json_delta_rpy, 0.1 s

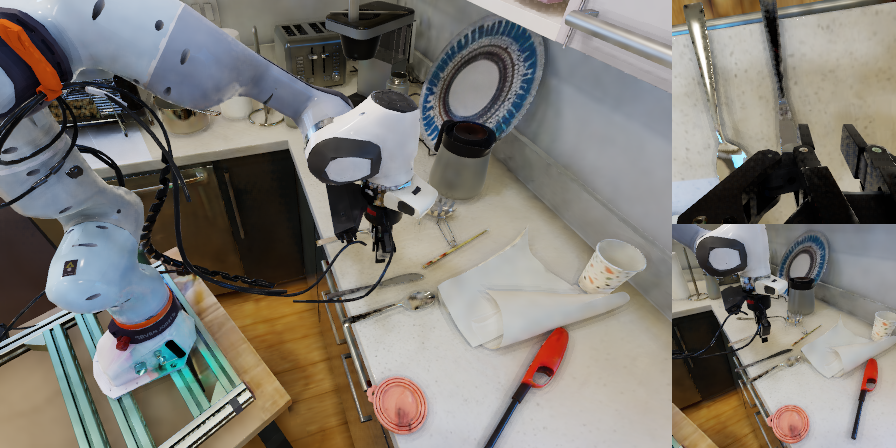R 427 -263 82, 2 0 -100, 56 83 1, 28. Camera 38 -571 658, 46 53 -71, 75 -66 0

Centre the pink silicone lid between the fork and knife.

{"arm": {"position": {"x": -21.6, "y": -30.5, "z": 0.6}, "rotation": {"roll": 0.1, "pitch": 0.1, "yaw": -2.5}, "grip": 0.32}}
